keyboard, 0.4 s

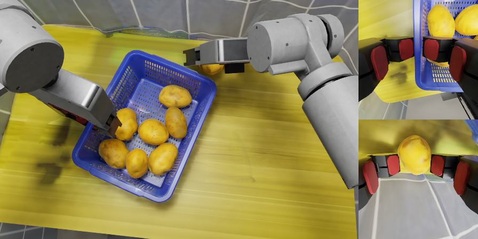R 94 734 398, -24 88 41, -97 -19 -16, 41. L -209 697 189, 0 100 0, 90 0 -45, 2. Camera 787, 1 96 27, 100 -1 0

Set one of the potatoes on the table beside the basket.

R> f5 s1 k1 z35 L> x2
